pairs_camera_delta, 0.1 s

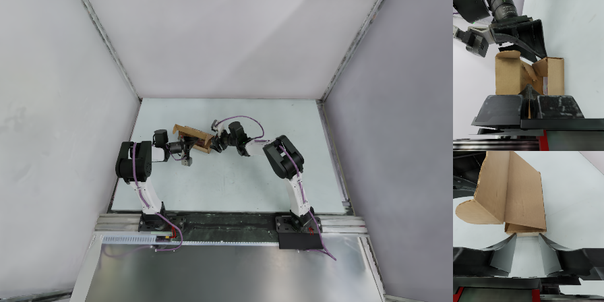R -68 -46 1103, -84 -12 54, 41 -79 46, 54. L -156 -58 1068, 93 -16 32, -11 73 68, 0. Camera 985, -1 -50 -87

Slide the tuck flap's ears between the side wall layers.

R: grip=-1 | L: position x=+14 y=+0 z=+4 rotation rx=-0.9 ry=+0.2 rz=+0.7
